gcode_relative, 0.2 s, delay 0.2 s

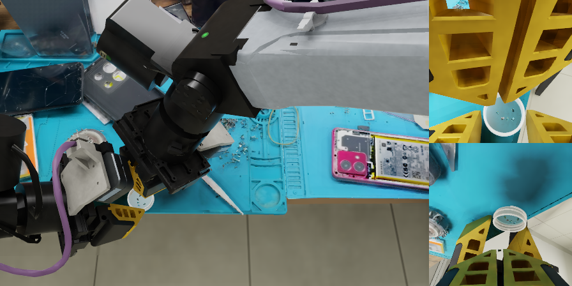R 191 107 55, -15 46 -87, -80 -57 -17, 1. L 179 123 18, 28 -79 -55, -94 -34 1, 31. Camera -9 19 537, 46 0 -89, -1 -100 0

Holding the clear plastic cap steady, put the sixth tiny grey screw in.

T1 G91 G1 X0.0 Y-0.2 Z-0.4 A0.0 B0.0 C0.0 S0.0
T2 G91 G1 X0.0 Y0.0 Z0.0 A0.0 B0.0 C0.0 S25.9
